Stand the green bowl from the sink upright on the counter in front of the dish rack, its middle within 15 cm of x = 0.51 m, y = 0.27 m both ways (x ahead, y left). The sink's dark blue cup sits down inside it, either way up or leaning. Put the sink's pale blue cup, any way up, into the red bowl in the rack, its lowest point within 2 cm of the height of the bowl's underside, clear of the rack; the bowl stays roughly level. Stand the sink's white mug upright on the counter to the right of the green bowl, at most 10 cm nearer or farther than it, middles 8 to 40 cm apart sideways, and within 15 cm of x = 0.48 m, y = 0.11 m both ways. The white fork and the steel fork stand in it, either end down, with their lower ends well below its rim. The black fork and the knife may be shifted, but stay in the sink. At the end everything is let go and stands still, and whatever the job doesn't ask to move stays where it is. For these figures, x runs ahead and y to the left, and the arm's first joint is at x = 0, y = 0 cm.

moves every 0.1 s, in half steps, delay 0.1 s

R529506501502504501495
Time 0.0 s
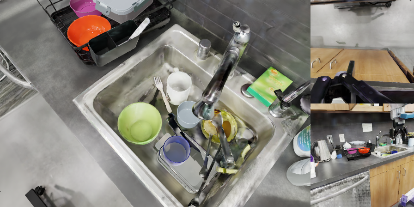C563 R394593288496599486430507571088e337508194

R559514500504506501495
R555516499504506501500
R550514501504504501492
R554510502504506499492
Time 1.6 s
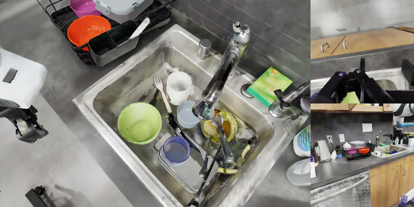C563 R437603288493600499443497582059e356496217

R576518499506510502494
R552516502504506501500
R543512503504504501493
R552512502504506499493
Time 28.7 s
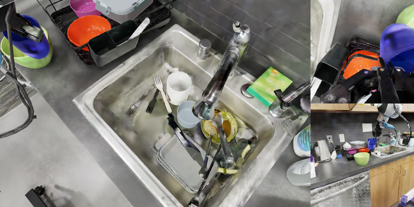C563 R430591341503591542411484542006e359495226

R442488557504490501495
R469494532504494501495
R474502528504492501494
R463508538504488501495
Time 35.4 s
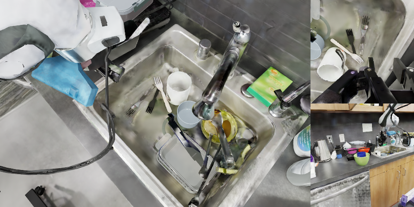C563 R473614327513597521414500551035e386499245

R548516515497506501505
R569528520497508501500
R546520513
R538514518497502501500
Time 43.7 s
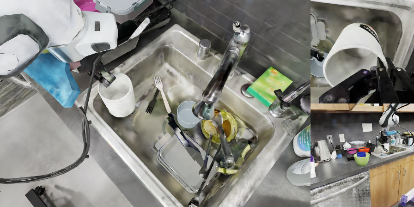C563 R466613322513599511424503565008e382497242

R453490489
R444498497
R421492498
R447488496
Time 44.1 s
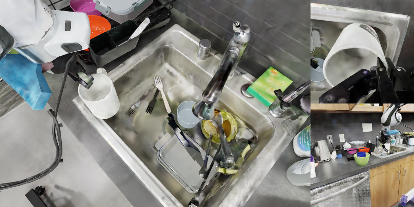C563 R455612320513599511424503565008e374495237

R455494502
R448498513
R424496522
R448492511
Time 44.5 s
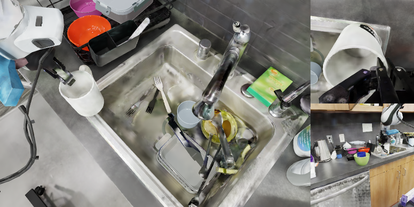C563 R443610322513599511424503565008e369495233

R460496514
R456500526
R433500539
R454498525
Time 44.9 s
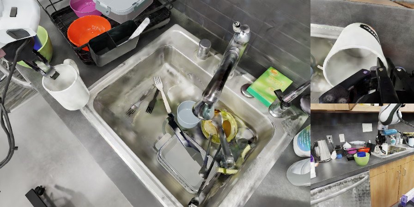C563 R432610327513598511424503565008e365495231

R467500523
R464504535
R449506549
R463506537
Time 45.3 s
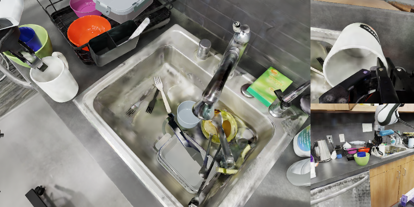C563 R423610334513598511424503565008e364495232

R483514520
R486522517
R483524522
R486518519
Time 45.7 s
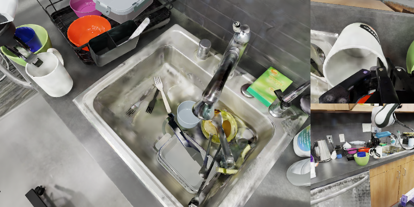C563 R418613339513599511424503565008e366495236

R494508511
R497510503
R499514502
R500518500
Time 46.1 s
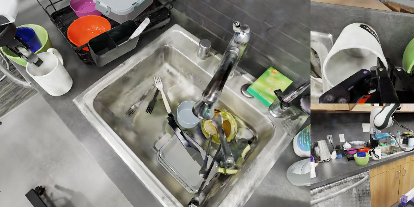C563 R417616341513599511424503565008e368495238

R500518500
R500514500
R500510500
R500506500
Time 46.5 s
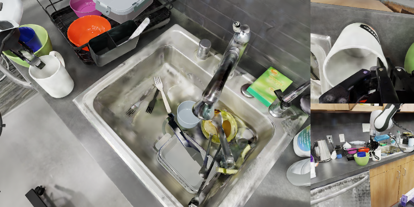C563 R417619341513599511424503565008e369495240

hold
hold
hold
R501500498500500500522
R501500498500500500522
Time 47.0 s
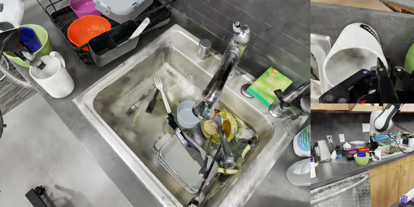C563 R417619341513598511424503565008e369496240

R501500498500500500521
R499502497500500500512
hold
hold
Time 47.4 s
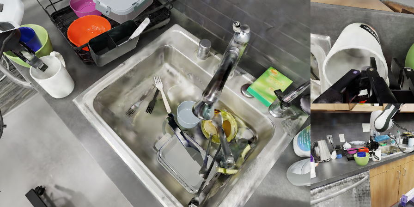C563 R417619341513598511424503565030e369495240

hold
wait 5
R495470496
R492438493
R500422487
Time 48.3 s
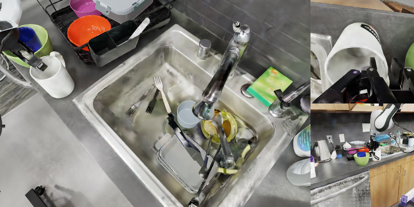C563 R417616340514598512424503565030e368495239

R514434483
R544466480
R560482481
R560490481
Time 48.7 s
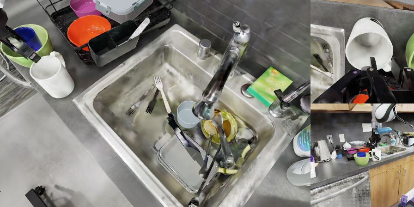C563 R422604336514598511424503565030e363495231

R560496483
R562502484
R569508482
R542506492
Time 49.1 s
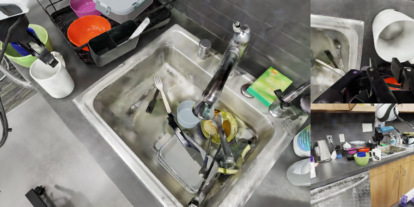C563 R436603332514598511424503565030e366495232

R540508494
R551512491
R574518484
R549516492
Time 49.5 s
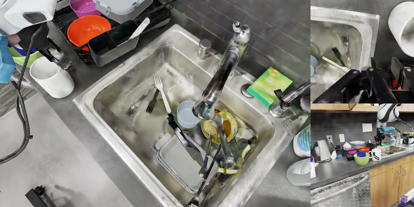C563 R446605329514598511424503565030e370495235

R537514497
R547516492503502499500
R573524483
R549520492
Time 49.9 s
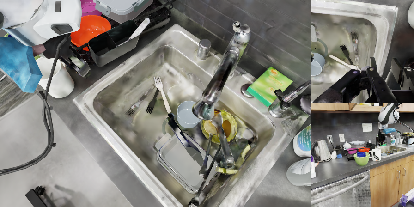C563 R457608326514598512425503566030e375496238

R540518500501506496500
R547520496502510492500
R569534488503512490500
R548524494502508494500
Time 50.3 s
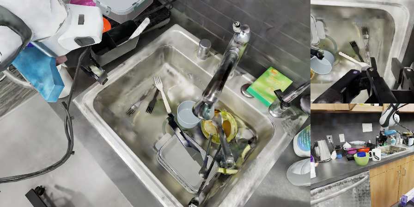C563 R467613324518598512429505570030e380497242

R543520503502506494500
R549524503502510492500
R570540499503512490500
R546530500502508494500
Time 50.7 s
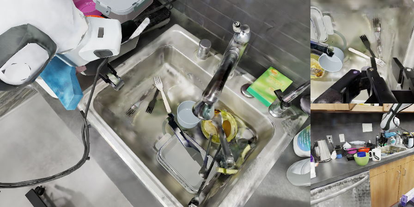C563 R477618323524596513434506575030e386499245

R540522506502508494500
R546524506502510492500
R565544506503512490500
R544536508502506494500
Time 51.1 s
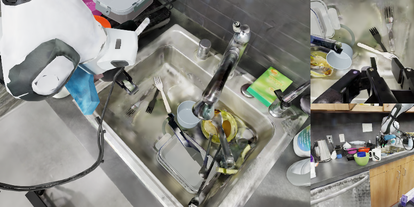C563 R487624323529595513440508580030e393502250

R541526509500506494500
R548524509502512492500
R565544508503514490500
R544536508502506494500
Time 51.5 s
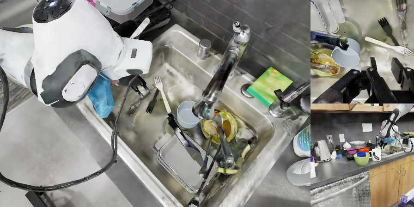C563 R497630324535593512446509584030e400507256

R539528508500506494500
R548526509502510492500
R564548510503514490500
R543538510502508494500
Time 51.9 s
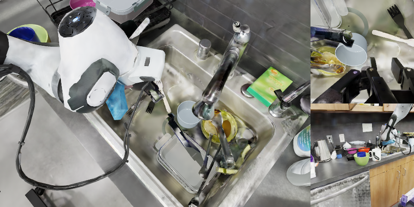C563 R506637325539591511453510588030e406513262

R537528508500508494500
R538522506502510492500
R546538506501510492500
R539538508502506492500
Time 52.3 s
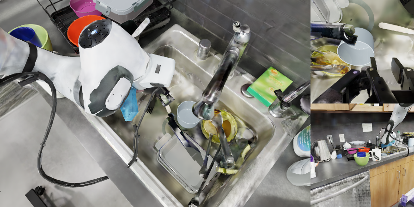C563 R514643326544589510459510591030e410520268

R523516505499504496500
R516510503501504496500
R516514503501506496500
R518520504
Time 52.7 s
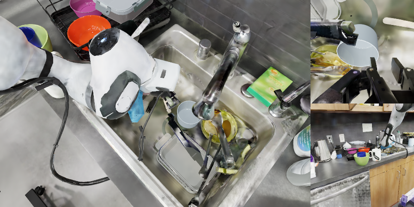C563 R519647327547588509463511592030e412526273

R515518505499502496500
R513510504501504496500
R511510504
R511514504501502498500
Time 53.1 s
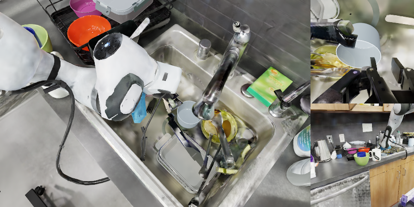C563 R521650327549587508466511593030e413529275

R514512502
R510508503
R504502501
hold
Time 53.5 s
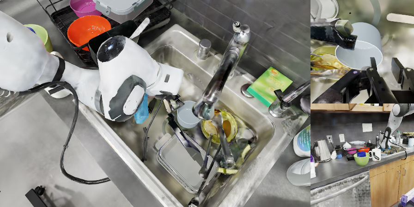C563 R523652328550586508467511594030e414531277

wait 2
R511522504
R523542507
R532556510
R534552513
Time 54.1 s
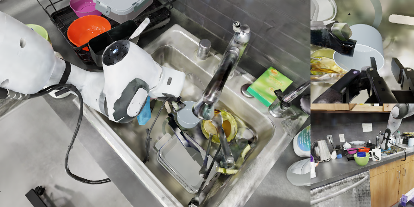C563 R525657328550586508467511594030e416535278

R518526508501500498470
R506506506500502500470
R499498502500502500473
R500498500498500499483
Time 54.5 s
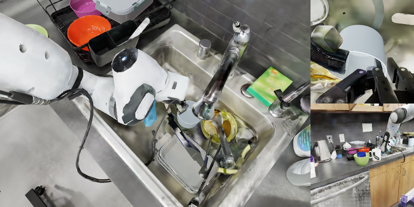C563 R528662329550586508467510594012e420541279

R500500500498500499494
R500502500500500500494
R500502500500500500494
hold
